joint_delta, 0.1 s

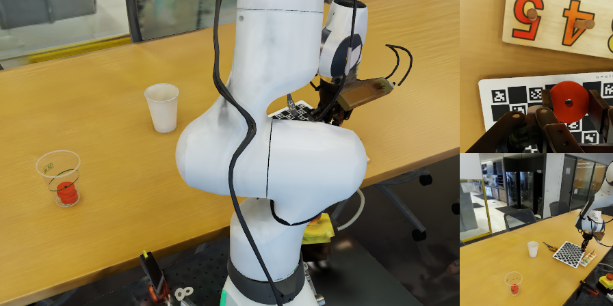R joints -36 24 -13 -131 16 155 -65, 343 -407 49, 2 0 -100, -7 100 0, 37. Camera -465 319 832, 69 -38 -62, -49 -87 -1

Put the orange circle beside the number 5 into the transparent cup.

R603365476375415489636463
